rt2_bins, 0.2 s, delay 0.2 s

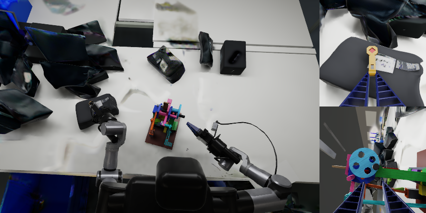R 392 -121 227, 68 73 5, 11 -3 -99, 35. L 492 440 129, 60 60 -53, 71 -71 0, 14. Camera 55 48 1298, 38 0 -93, 4 -100 2

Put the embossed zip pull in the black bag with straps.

0 128 128 128 128 128 128 166 128 128 124 128 128 128 255
